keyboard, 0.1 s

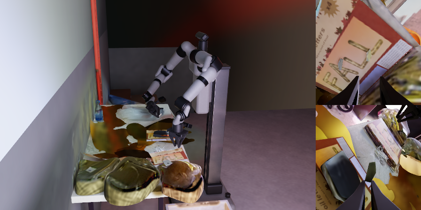R 0 712 1738, 39 35 -85, -53 -67 -52, 7. L 106 728 1354, 0 100 0, 75 0 -66, 24. Camera 840, 0 34 94, 100 0 0

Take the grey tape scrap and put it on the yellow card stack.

R> r11 s1 k4 e1 l2 x4
